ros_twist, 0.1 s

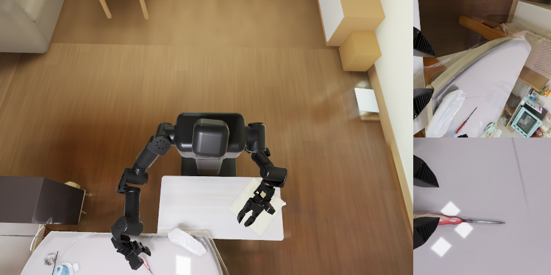R 586 -347 144, 36 36 -86, 70 -71 0, 41. L 402 181 205, 74 -55 -38, -35 -80 49, 43. Camera 401 -15 1595, -33 0 -94, -1 100 0

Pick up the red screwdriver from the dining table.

right_twist: {linear: {x: -0.001, y: -0.007, z: 0.004}, angular: {x: 0.00, y: 0.00, z: 0.00}}
right_gripper: {position: 0.040}
left_twist: {linear: {x: 0.021, y: -0.113, z: 0.077}, angular: {x: -0.36, y: -0.06, z: 0.36}}
left_gripper: {position: 0.044}
